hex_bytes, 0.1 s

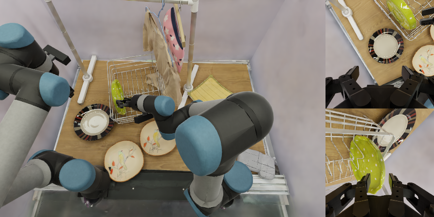R -203 788 465, -73 55 41, -68 -49 -55, 38. L -407 624 422, -5 100 8, 85 9 -51, 85. Camera 981, -1 88 47, 100 1 0

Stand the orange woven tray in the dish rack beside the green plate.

7EA80F7C88008008008CA800800800800800800003
